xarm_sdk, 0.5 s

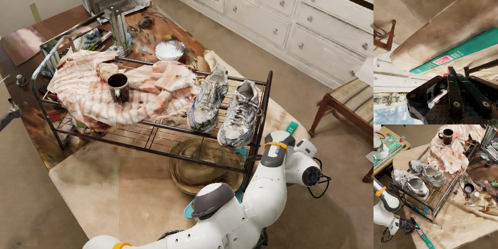R 804 -264 49, 68 37 -63, -47 88 1, 0. Camera -111 -265 1245, 57 26 -78, 42 -91 0
arm.set_servo_cartesian([803.8, -264.0, 48.9, 178.8, 50.6, -153.1])
arm.set_gripper_position(0)

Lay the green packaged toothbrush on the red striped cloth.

arm.set_servo_cartesian([805.6, -264.2, 47.1, 178.2, 50.8, -153.6])
arm.set_gripper_position(383)
